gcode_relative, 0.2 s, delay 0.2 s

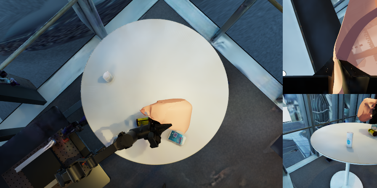R 614 -178 290, 83 -44 34, 51 36 -79, 3. Camera 554 -73 1185, 7 9 -99, 72 -70 -1

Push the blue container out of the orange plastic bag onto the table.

G91 G1 X7.7 Y26.2 Z18.0 A-5.3 B5.7 C-0.1 S0.0
